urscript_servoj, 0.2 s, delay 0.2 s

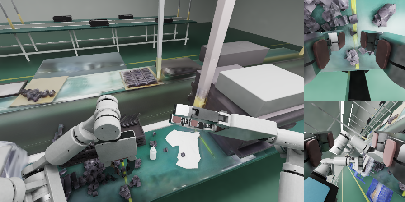R joints 116 -84 -68 -94 98 99 0, 419 -75 451, 18 98 10, 51 -1 -86, 101. L joints -124 -100 149 -104 -31 126 -92, 414 142 53, 0 1 -100, 25 -97 0, 47. Torso joints 332. Base. Camera 58 1 789, 79 0 -61, 1 -100 1
servoj([2.0318, -1.4581, -1.1934, -1.6402, 1.7057, 1.7349, 0.0084]) # right
rq_move(0) # right
servoj([-2.1643, -1.7372, 2.6070, -1.8217, -0.5331, 2.2039, -1.6048]) # left
rq_move(137) # left
set_torso([0.332])
set_base([0.000, 0.000, 0.0000])

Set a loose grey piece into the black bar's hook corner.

servoj([-2.1624, -1.7331, 2.6065, -1.8235, -0.5331, 2.2024, -1.6048]) # left
rq_move(139) # left
set_base([0.000, 0.000, 0.0006])
